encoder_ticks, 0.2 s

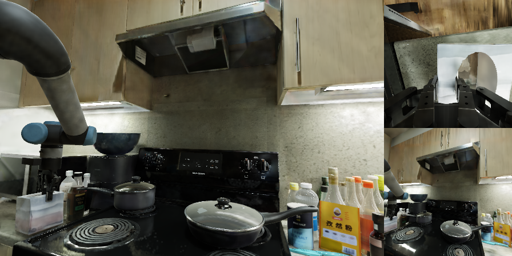R joints -155 -61 92 -121 -90 -138, 526 393 88, 0 0 -100, 29 96 0, 25. Camera -132 -323 303, 98 19 10, 18 -98 3
284,1359,3095,667,1024,476,25

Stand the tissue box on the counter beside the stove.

288,1371,3092,658,1024,480,25
